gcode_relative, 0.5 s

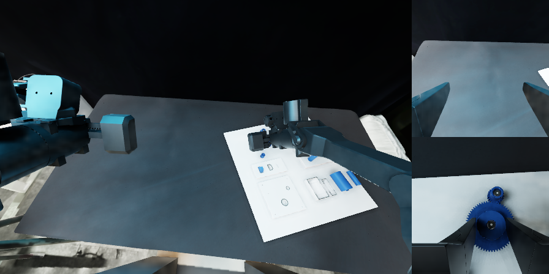R 492 -185 34, 54 13 -83, 22 -97 0, 32. L 352 243 282, 77 -2 -64, -2 -100 0, 85. Camera 159 27 541, 54 3 -84, 4 -100 0

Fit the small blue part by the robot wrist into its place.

T1 G91 G1 X-0.6 Y-3.2 Z12.9 A0.0 B0.0 C-0.1 S38.7
T2 G91 G1 X0.0 Y0.0 Z0.0 A0.0 B0.0 C0.0 S86.0
